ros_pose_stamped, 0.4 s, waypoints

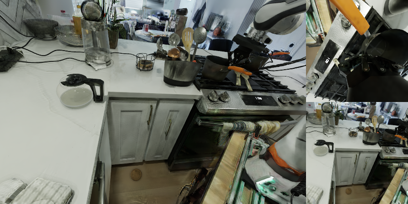R 365 -319 123, 8 1 -100, 99 -8 8, 4. Camera 262 558 379, 45 -64 -63, -73 -66 15
pose: {position: {x: 0.3646, y: -0.3188, z: 0.1227}, orientation: {x: 0.734, y: 0.678, z: 0.035, w: 0.024}}
gripper: {position: 0.0038}

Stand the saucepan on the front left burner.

pose: {position: {x: 0.3655, y: -0.3240, z: 0.1241}, orientation: {x: 0.736, y: 0.675, z: 0.030, w: 0.033}}
gripper: {position: 0.0000}
